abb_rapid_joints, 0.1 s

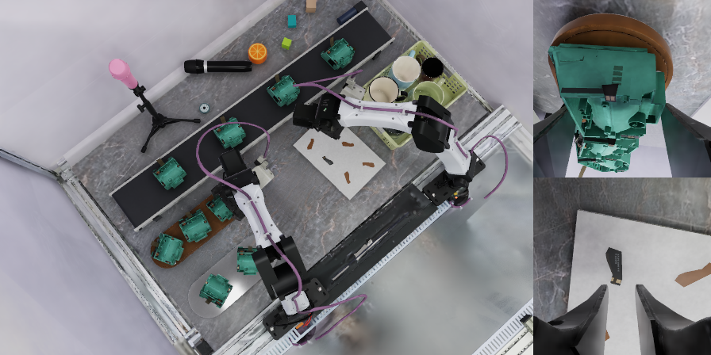R joints 36 127 102 -75 28 112, 348 -113 54, 14 -46 -88, -96 -29 0, 22. L joints -14 108 76 -54 -9 70, 350 278 64, 10 13 -99, -99 -10 -11, 64. Camera 138 300 1402, 15 -12 -98, -62 -78 0
T_ROB_R: MoveAbsJ [35.9,126.6,101.6,-75.4,27.8,111.7], vmax, fine, tool0;
T_ROB_R: g_MoveTo 22.3;
T_ROB_L: MoveAbsJ [-14.0,108.3,75.9,-54.1,-9.0,70.2], vmax, fine, tool0;
T_ROB_L: g_MoveTo 64.3;

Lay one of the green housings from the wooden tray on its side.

T_ROB_R: g_MoveTo 22.0;
T_ROB_L: MoveAbsJ [-13.8,103.4,78.9,-58.7,-8.4,69.7], vmax, fine, tool0;
T_ROB_L: g_MoveTo 44.9;
